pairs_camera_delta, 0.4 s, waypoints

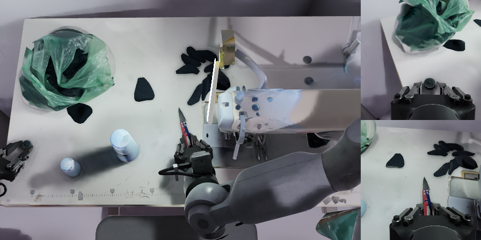R 17 42 1128, -14 -43 89, 98 -19 6, 18. L -400 67 1120, 32 -45 83, 91 39 -14, 33. Camera 1091, 0 -32 -95

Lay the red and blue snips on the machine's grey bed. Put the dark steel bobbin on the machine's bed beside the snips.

R: position x=+1 y=+3 z=-4 rotation rx=-0.3 ry=-0.1 rz=-0.4 grip=-18 | L: position x=+0 y=+1 z=+1 rotation rx=-0.2 ry=+0.0 rz=+0.2 grip=-33
